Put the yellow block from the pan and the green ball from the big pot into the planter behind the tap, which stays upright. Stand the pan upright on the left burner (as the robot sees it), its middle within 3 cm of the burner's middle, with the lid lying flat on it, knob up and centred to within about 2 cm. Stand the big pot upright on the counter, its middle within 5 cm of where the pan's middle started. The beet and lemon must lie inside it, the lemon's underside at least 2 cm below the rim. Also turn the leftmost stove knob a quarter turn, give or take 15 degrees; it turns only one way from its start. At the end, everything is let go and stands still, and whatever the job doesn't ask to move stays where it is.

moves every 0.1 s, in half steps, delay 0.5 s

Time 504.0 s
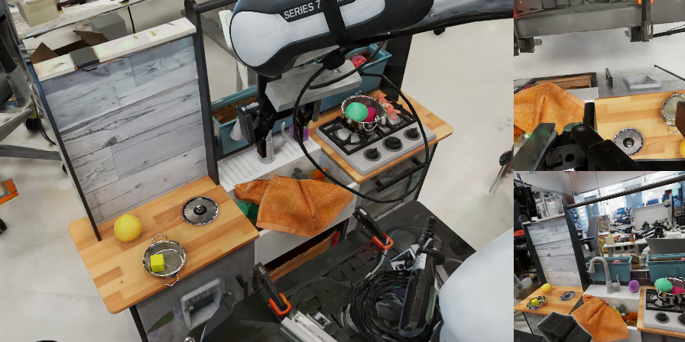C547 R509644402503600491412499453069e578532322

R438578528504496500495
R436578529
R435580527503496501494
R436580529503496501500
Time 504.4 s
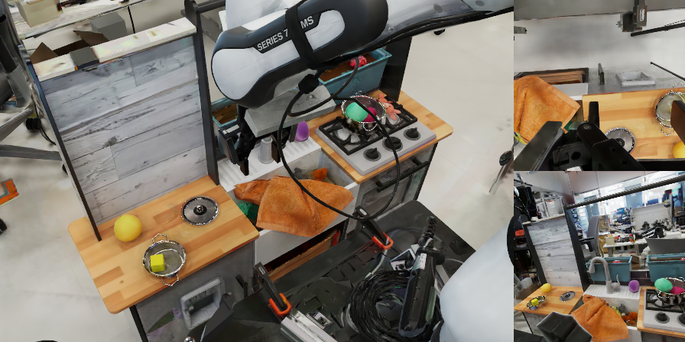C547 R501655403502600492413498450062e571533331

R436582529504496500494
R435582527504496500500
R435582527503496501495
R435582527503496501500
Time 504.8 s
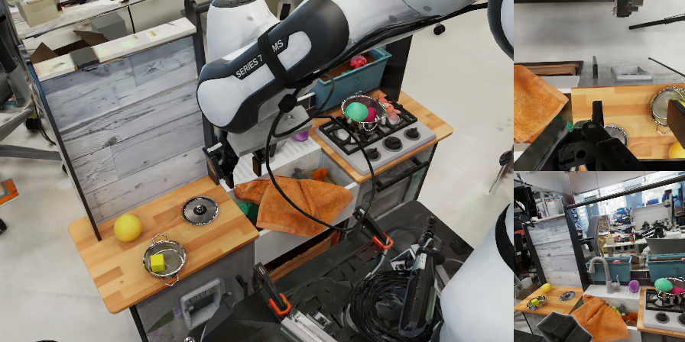C547 R493667406502600494415498447056e563536341

R436582529503496501494
R436582529504496500500
R437584531504496500494
R437584531
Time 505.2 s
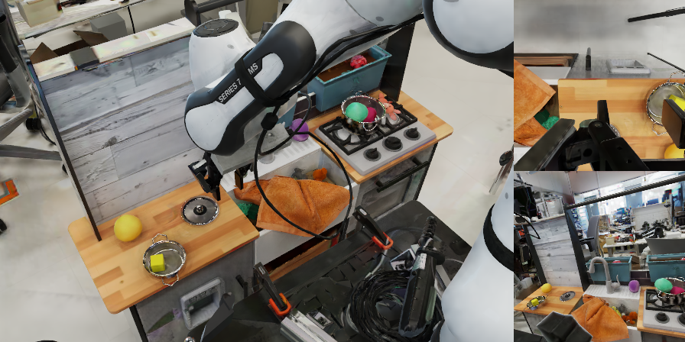C547 R485679408502600495417499444049e555541351

R438586533504496500495
R438586533
R438586533504496500495
R440586532505496502500
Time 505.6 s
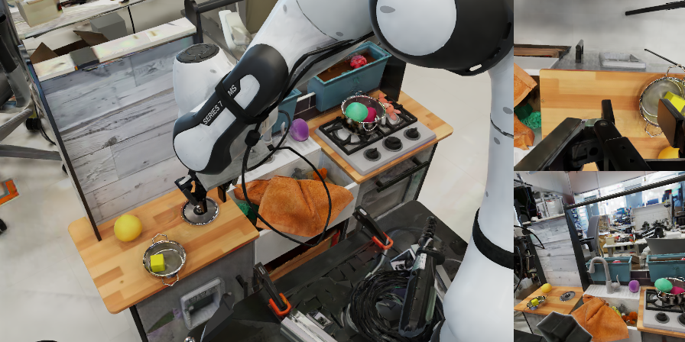C547 R476692411501600496420499441041e546549361

R456562528
R460556526
R463548525504500500500
R463544525
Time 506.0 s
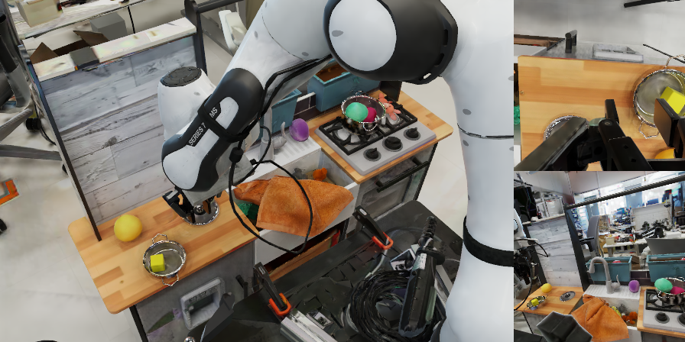C547 R468704413501600497422499438035e538559367

R470536521
R474534519504500500493
R478530519504500500493
R480526519504500500495
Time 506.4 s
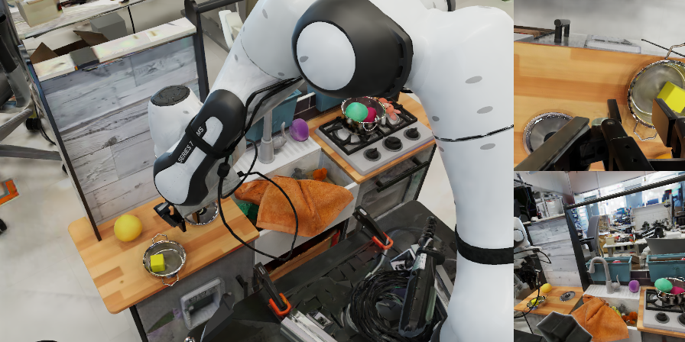C547 R463713415500600497423498437034e532566371

R482522518
R483520515
R485520514
R485520514504500500500
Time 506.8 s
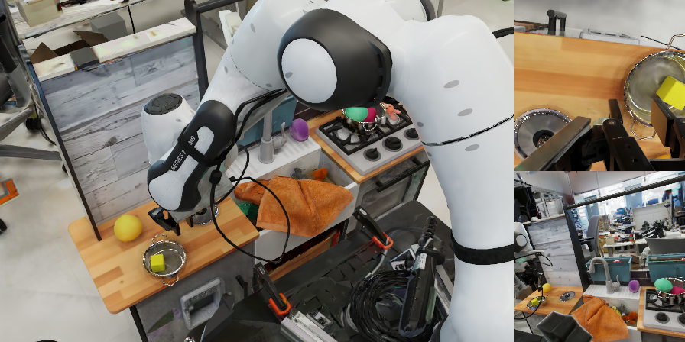C547 R460717416500600498423499436027e530571372

R487516515
R491512513
R495508512
R496504511
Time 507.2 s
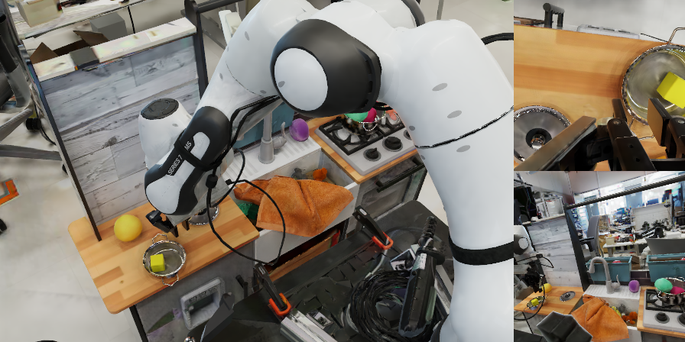C547 R458720417500600498424498435027e528574373

R496502511
R498500510
R497502508
R498502505
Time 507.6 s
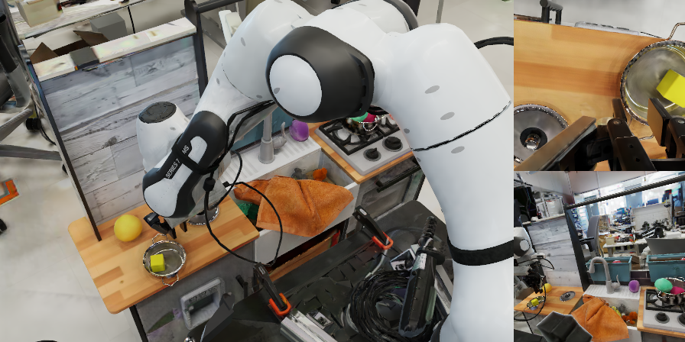C547 R457722418500600498424498435027e527576374

hold
hold
hold
hold
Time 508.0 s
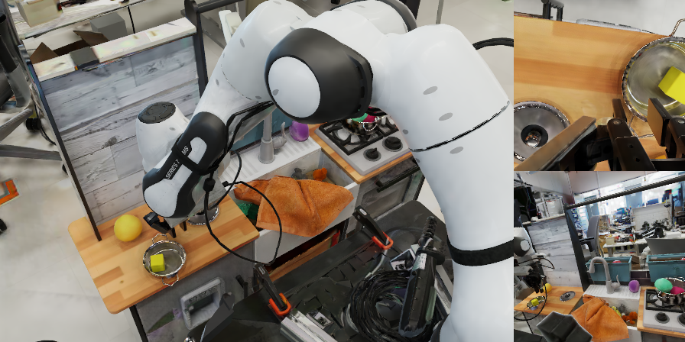C547 R456722419500600499424499435027e527576374

hold
R499520498
R496542497
R496562497
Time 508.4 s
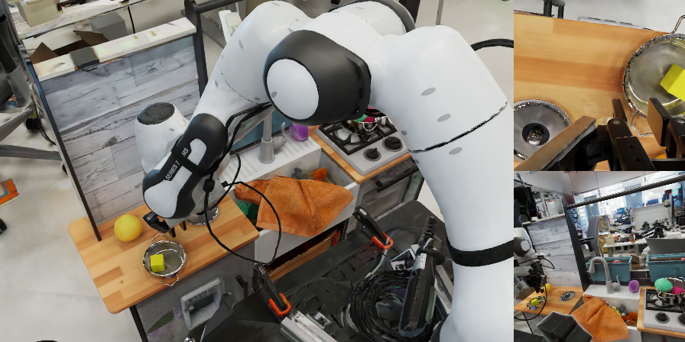C547 R456722419500600500424500436027e526578374

R495568498
R494564501
R492544502
R493534504
R495526503
R497522504
R499520503
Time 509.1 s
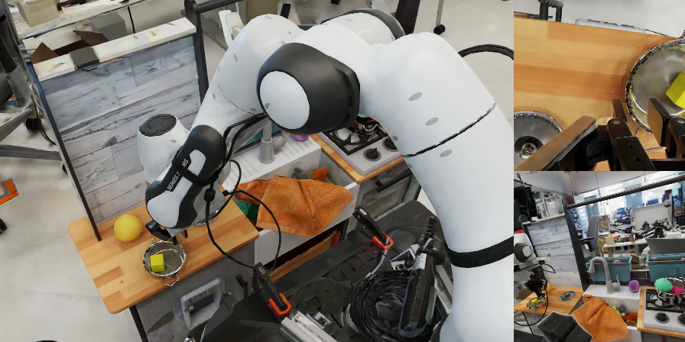C547 R456731418500600500424500435027e524582375

R500520500
R502518499
R503518496
R504518498
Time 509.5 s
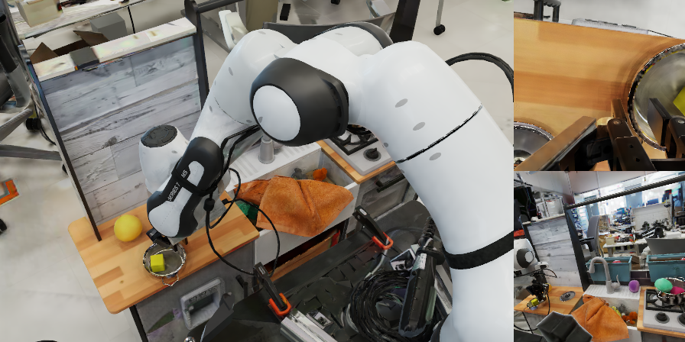C547 R456736418500600500424500435027e523587376

R502512499
R500506500
hold
hold
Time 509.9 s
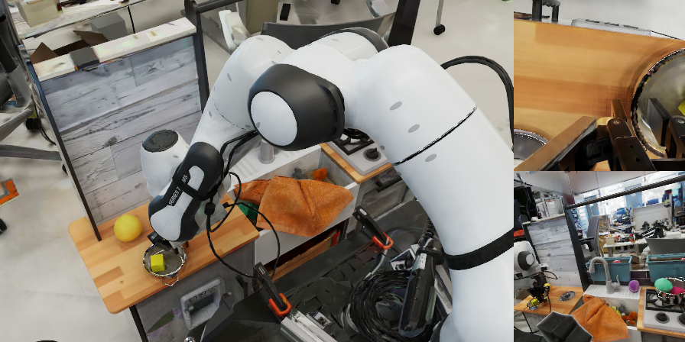C547 R456739418500600500424500435027e522589376

hold
hold
R502500499500500500473
R502500499500500500473
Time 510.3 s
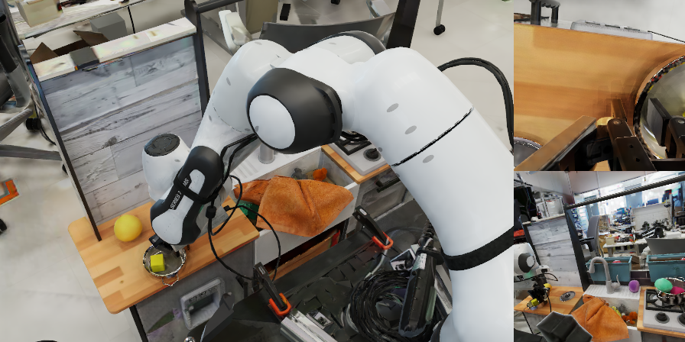C547 R456740418500600500424500435027e522590376

R502500499500500500476
R502500499500500500487
R502502499500500500490
R502502499500500500490
R502502499500500500491
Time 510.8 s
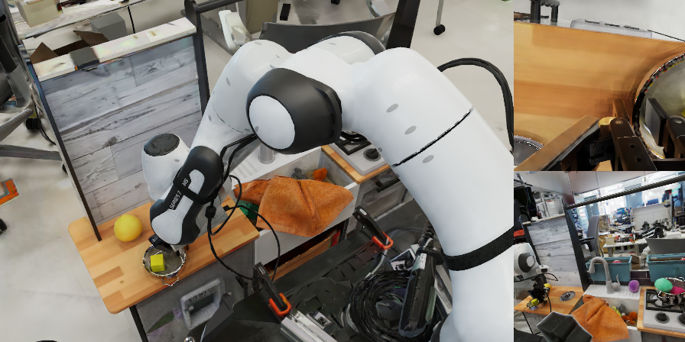C547 R456740418500600500424500435011e522590376

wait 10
R505484496
R508468494
R514442497
R521416501
R539414516499506498491
R558422527499510498491
R576442536497514499491
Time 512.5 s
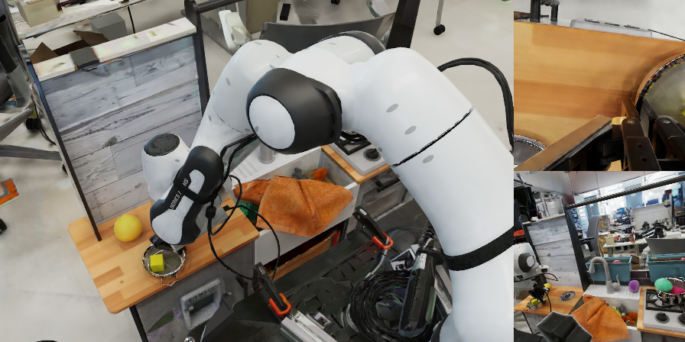C547 R456740418499600500424500436009e522589376

R586460538496514500491
R586470540496516500491
R582474540496514502491
R577474538496514502491
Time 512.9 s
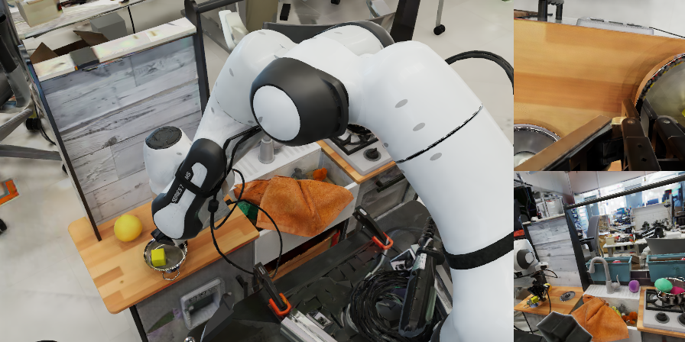C547 R460733421500600502422501437009e525584377

R572472538497512504491
R570472539495512504491
R571470541495512504491
R571472541495512504491
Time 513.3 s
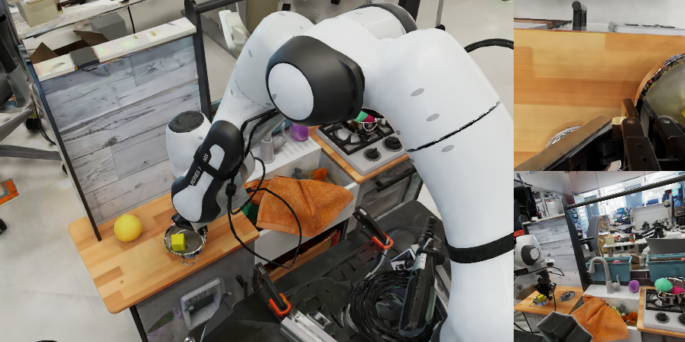C547 R472732428501600502417502444009e529580379

R569472542497510504491
R546474526497506504491
R536488518497504504491
R524498513495502504491
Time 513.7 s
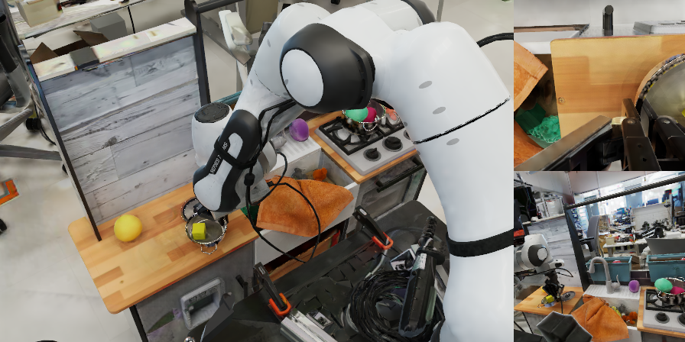C547 R484732435502600501413502451009e535579383

R518504509496502506491
R511512508496500506491
R504518505498498505491
R497518504498496505491
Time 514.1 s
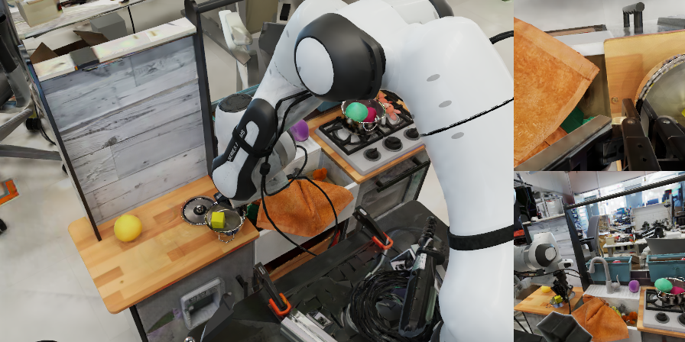C547 R494733441502600501410503457009e539579385

R493514504498496505491
R491510504497496504491
R492508506497496504491
R491508509497496504491
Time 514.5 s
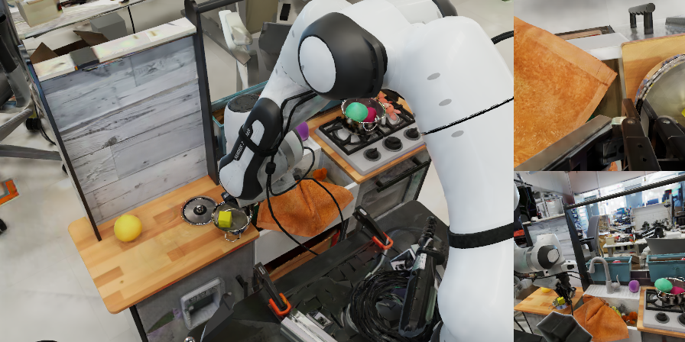C547 R498735442502600501409502459009e540580387

R491508509500496504491
R489502510500496504491
R491502509
R493502508
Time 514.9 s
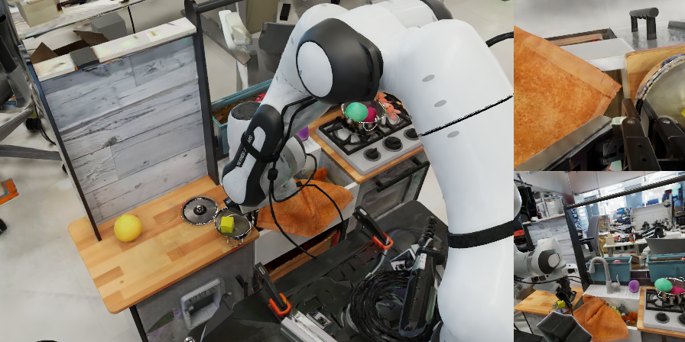C547 R498739441502600500409502459009e540582388

R493502508
R492502506
R492500506
R492500506497496504519
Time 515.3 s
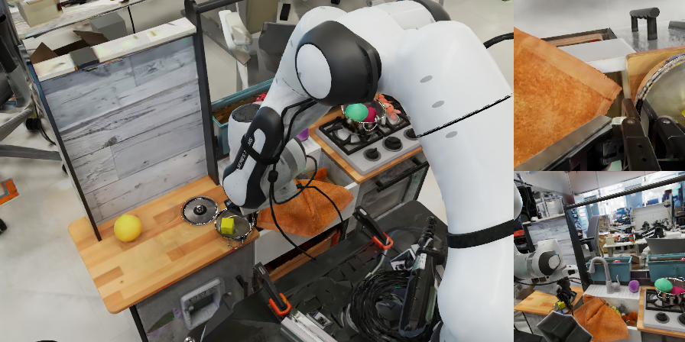C547 R498739441501600501409502459009e539583388

R492500506499498503519
R493500504498498501518
R494498501498500501508
R497496499
R499494498
